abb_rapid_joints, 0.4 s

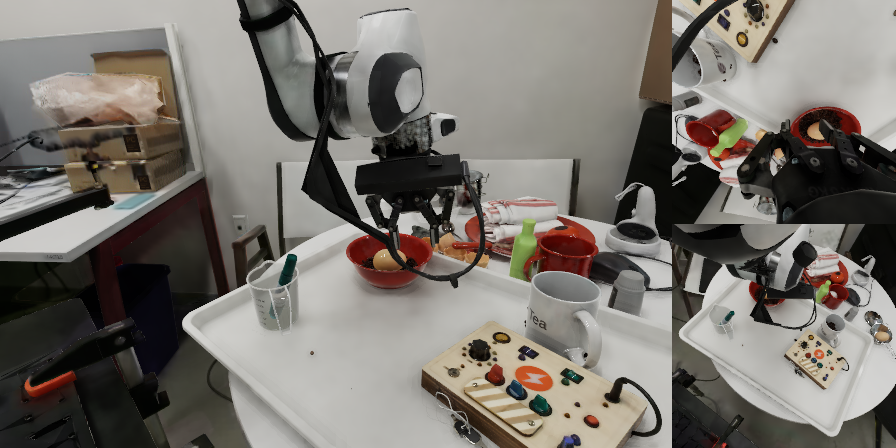R joints -6 42 7 -113 -20 165 -18, 639 28 112, 18 0 -98, -57 81 -10, 54. Camera 166 -343 403, 59 71 -39, 75 -66 -7
MoveAbsJ [-6.2,42.0,6.8,-113.4,-19.6,164.7,-18.3], vmax, fine, tool0;
g_MoveTo 53.7;

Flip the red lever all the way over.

MoveAbsJ [-10.7,38.0,5.6,-118.2,-14.8,162.6,-13.9], vmax, fine, tool0;
g_MoveTo 38.3;
